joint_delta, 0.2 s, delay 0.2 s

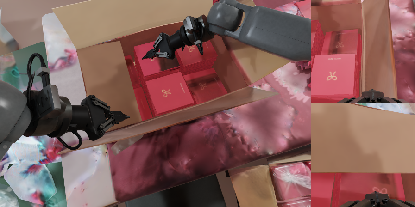R joints 22 60 -73 65 49 1 -44, 621 58 221, 12 75 -65, 96 7 27, 0. L joints 110 11 -85 -118 -53 28 59, 361 160 389, 9 -67 -74, -100 -8 -5, 0. Camera 188 154 910, 34 -13 -93, -24 -97 4

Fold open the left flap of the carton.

R483529497479498503516500 L500500500500501500500500
